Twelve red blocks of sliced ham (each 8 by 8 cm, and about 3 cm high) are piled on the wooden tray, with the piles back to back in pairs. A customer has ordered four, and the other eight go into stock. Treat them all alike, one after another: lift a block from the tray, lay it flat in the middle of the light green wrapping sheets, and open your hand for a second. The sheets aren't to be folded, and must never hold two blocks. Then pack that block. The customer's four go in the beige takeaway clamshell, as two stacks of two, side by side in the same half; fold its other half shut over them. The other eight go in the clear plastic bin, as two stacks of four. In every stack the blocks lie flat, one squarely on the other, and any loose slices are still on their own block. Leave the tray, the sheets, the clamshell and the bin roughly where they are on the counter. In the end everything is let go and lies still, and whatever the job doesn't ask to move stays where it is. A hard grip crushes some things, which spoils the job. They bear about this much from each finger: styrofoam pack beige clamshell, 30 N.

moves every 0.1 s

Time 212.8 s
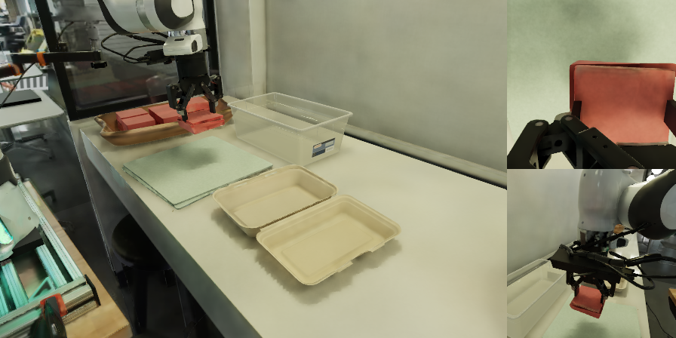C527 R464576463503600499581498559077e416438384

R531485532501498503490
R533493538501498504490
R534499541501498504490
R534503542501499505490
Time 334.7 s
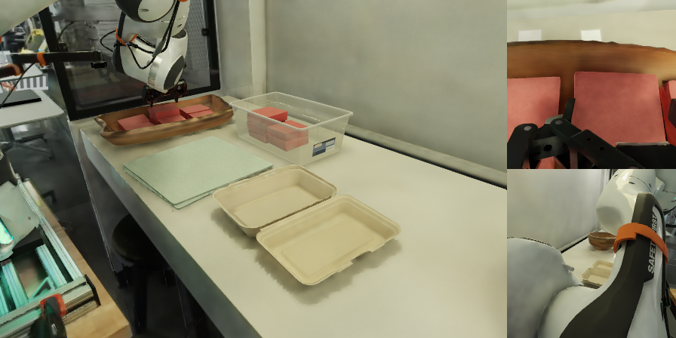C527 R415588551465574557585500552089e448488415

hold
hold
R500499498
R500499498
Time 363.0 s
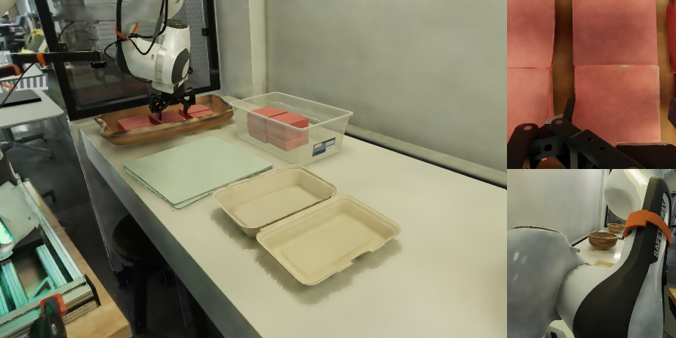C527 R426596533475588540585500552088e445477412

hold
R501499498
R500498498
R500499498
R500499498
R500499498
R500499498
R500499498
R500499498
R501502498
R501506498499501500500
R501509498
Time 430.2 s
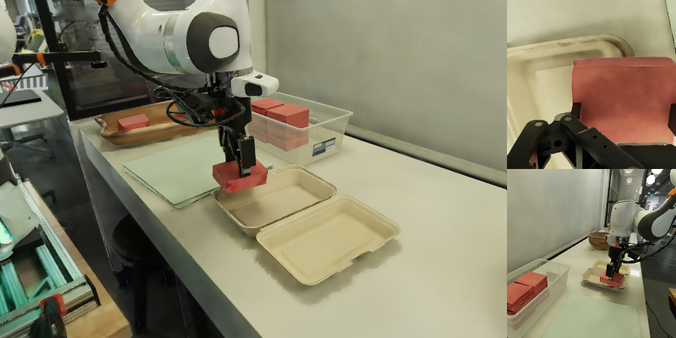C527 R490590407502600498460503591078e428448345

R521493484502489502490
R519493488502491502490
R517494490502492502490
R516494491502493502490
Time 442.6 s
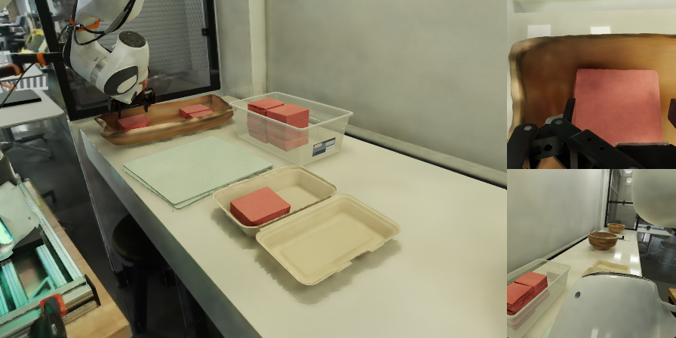C527 R391592537466575556584498554089e434473422

R501512500499502502500
R501511500499502502500
R501510499499502502500
R501510499
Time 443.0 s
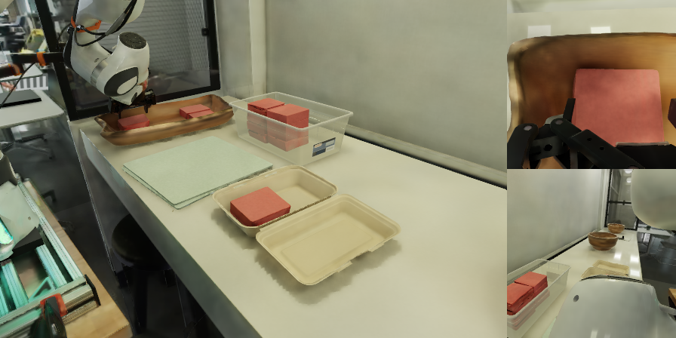C527 R391593537466575556585499553089e434474423

R501509499
R501507500
R501504501
hold
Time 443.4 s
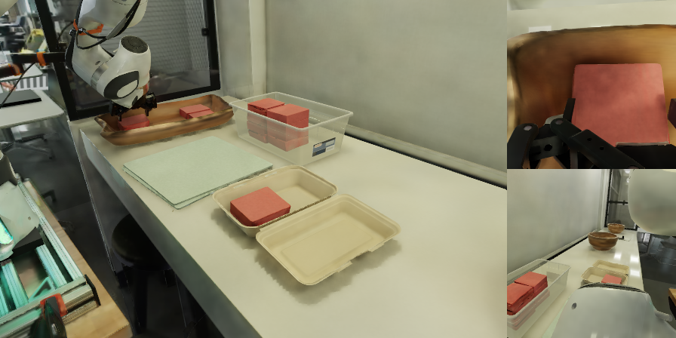C527 R391595537465575556585501552089e435476423

hold
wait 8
R500499501
R500499503
R500502503
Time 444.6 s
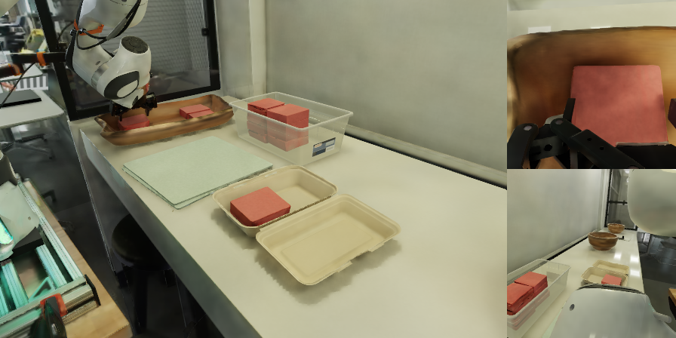C527 R391595537466575556585500552089e435476423

R500506502
R500510501
R501513500
R500512501
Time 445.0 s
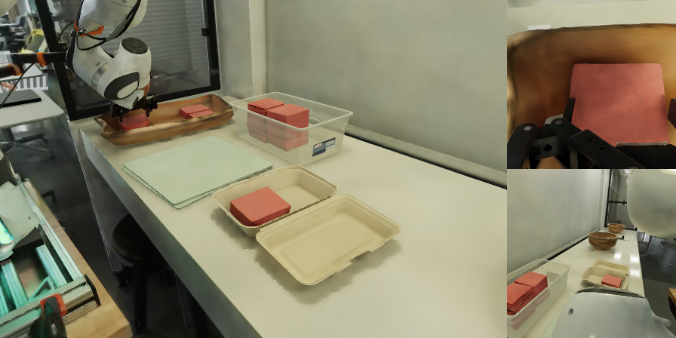C527 R391597537466576556585500552089e434477424

R500512502
R499513502
R499512502
R498512502
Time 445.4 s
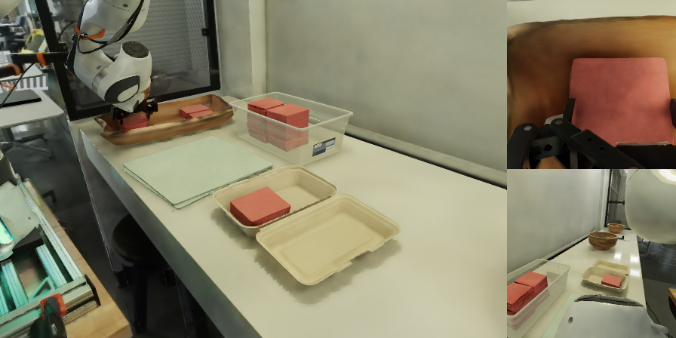C527 R391599537466576556585500552089e435478425

R498511502
R498509502
R499506502
R499505502
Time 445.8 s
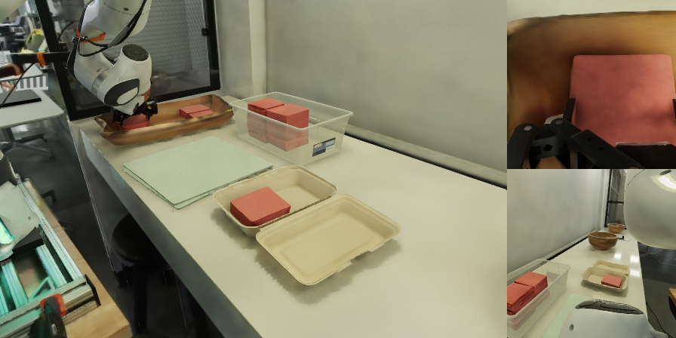C527 R391601537466576556585500552089e435480426

R500504502
R500504502
R500503502
R499502501
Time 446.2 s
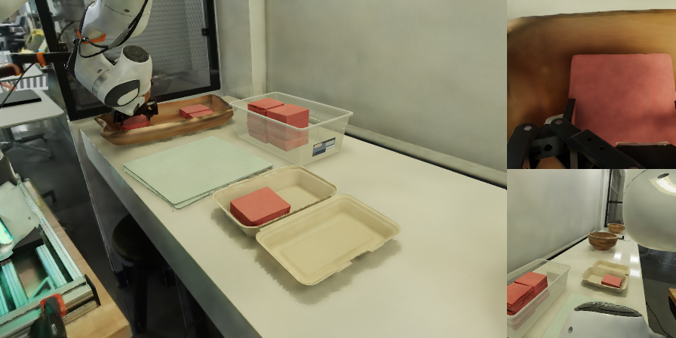C527 R391601537466576556585500552089e435481426

hold
hold
hold
hold
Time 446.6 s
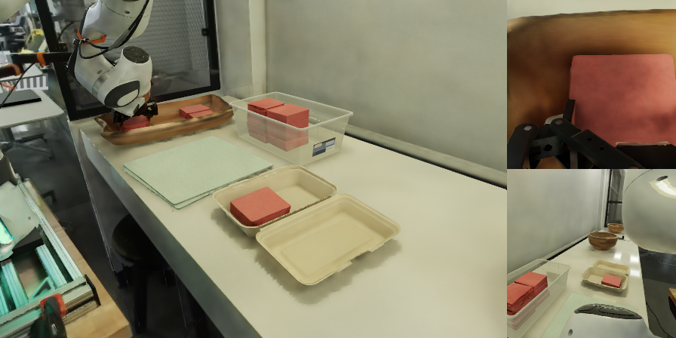C527 R391602537466575556585500552089e435481426

hold
hold
hold
R501500499499500500460
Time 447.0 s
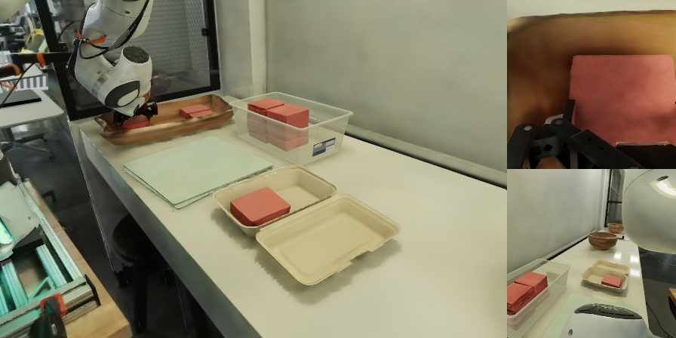C527 R391602538466575556585500553089e435481426

R501500499499500500460
R500500500499500500460
R501500499499501500460
R501500499499501500460
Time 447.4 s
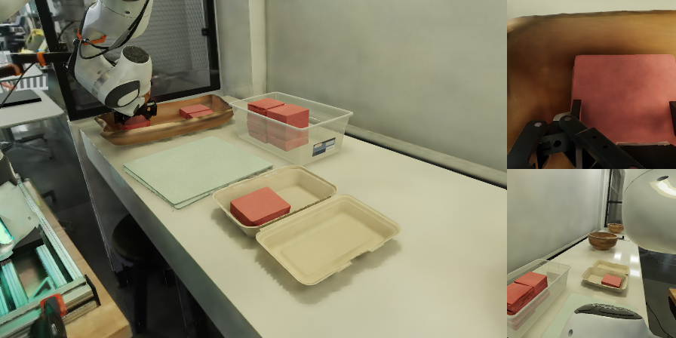C527 R391602538466575556585500553078e435481426

R501501499499501500460
R501489498
R502478497
R505465492
R508454486
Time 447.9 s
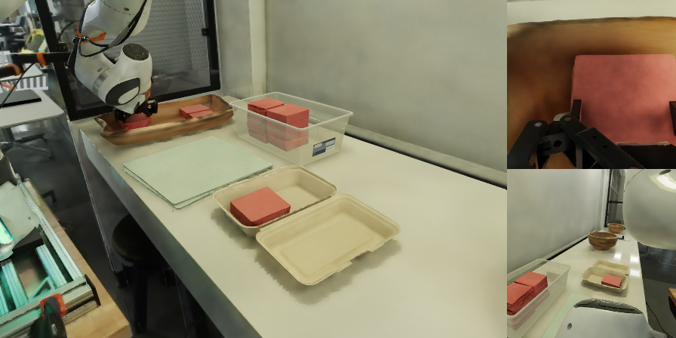C527 R392598539467575557586499552078e435479425

R511451473
R515455460
R519466450497499501490
R521475444497498501490
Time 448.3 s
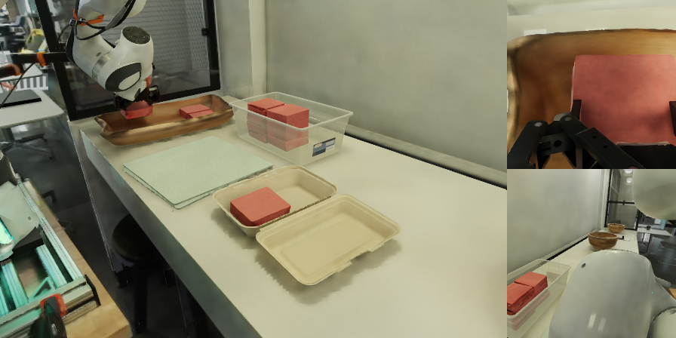C527 R398587532467574558586499550078e438471416

R521482443497498500490
R521486444498497500490
R521488446498497499490
R522489448499496499490
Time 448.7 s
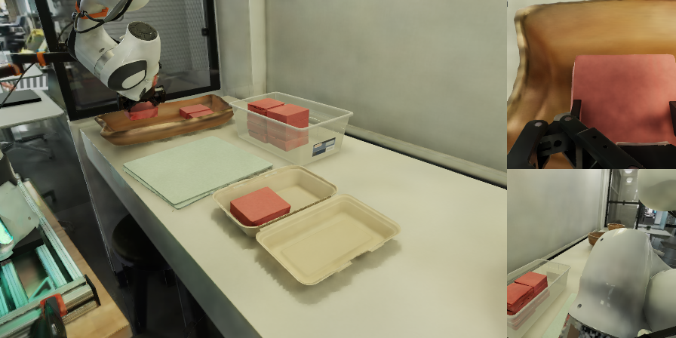C527 R406585519467575558587500550078e444467402

R522490450499496499490
R523491451499494499490
R524492452499492499490
R524492454500491499490
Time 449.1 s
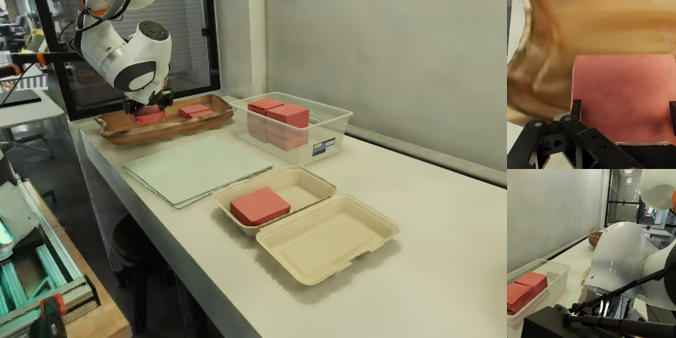C527 R415585506465575556585501552078e448465388

R525492455500488499490
R525493457501486500490
R524493459501484500490
R524493462502484501490
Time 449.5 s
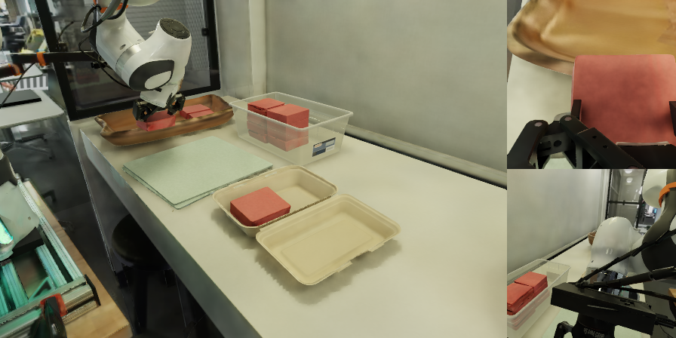C527 R425586493460577549579501562078e450465374

R524493465503483501490
R525492469504483502490
R527492471504483502490
R528492472504482502490
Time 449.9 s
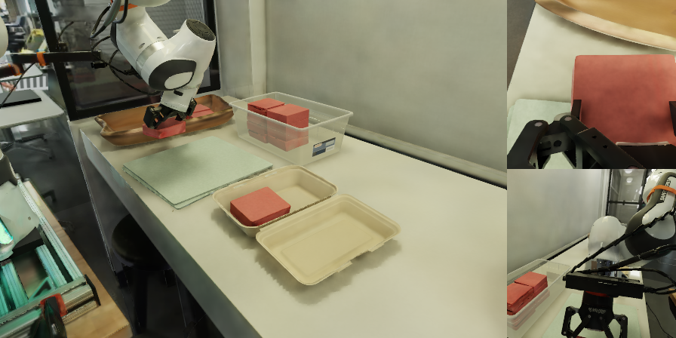C527 R433588482454578543570502571078e451467363

R528492472505483502490
R529491472505483502490e504520465
R529491471505483502490
R529491472505483503490
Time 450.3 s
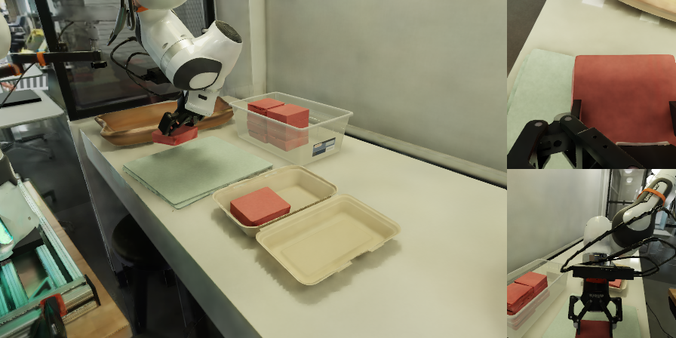C527 R444589470448578534557502582078e452471354

R529495473505483503490
R529498473504483503490
R519498483504487502490
R515504487504490502490
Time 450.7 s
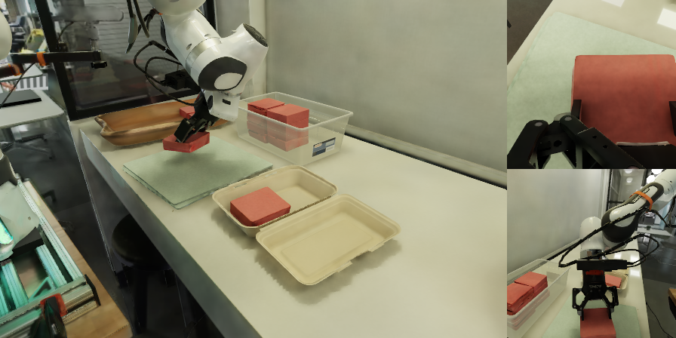C527 R452591462443577528546502589078e453475350

R511508489504491502490
R510511489504492502490
R507506494504493502490
R504506498503494502490
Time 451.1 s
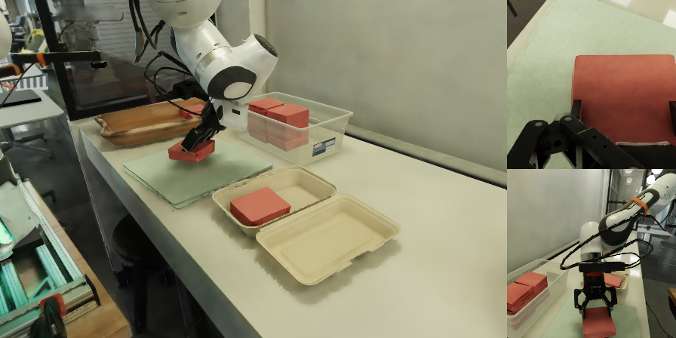C527 R456596458442577526542502591078e454478349

R501505501503495502490
R500506501503495502490
R500505501503495502490
R501503501503496501490
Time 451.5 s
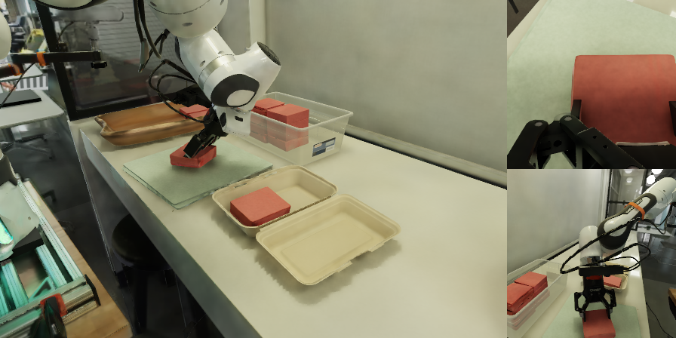C527 R456599457441577525541502591078e456481350

R500502502503496501490
R500502503503496501490
R500503503503496501490
R500501504503497501490
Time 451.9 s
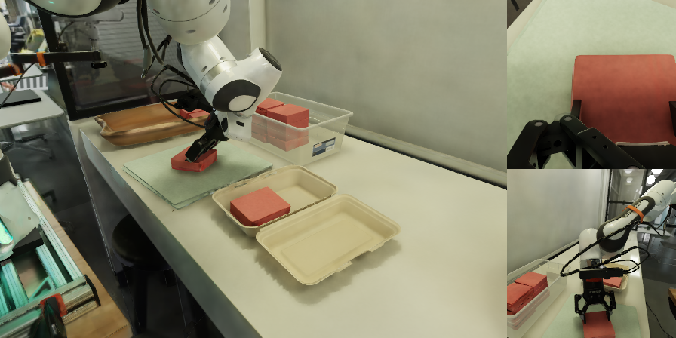C527 R456602456440576525540502592078e457482350

R499498504503497501490
R499497504502497501490
R499497504502497501490
R499497504502497501490
R499497504502497501490
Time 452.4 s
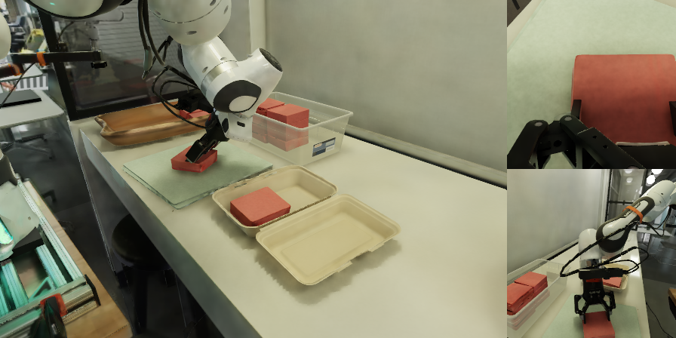C527 R457602457440576524539501592078e457483351

R499497504502498501490
R499497503
R499496501
R499496500
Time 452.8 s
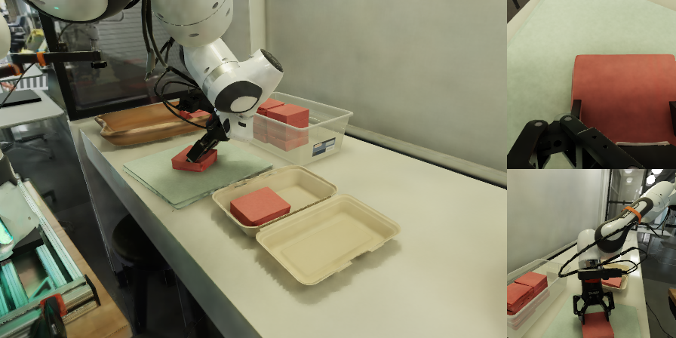C527 R457602457440576524538500593078e457484351

R499496500
R499496500
R499496500
R499496500
R499496500
R499497500
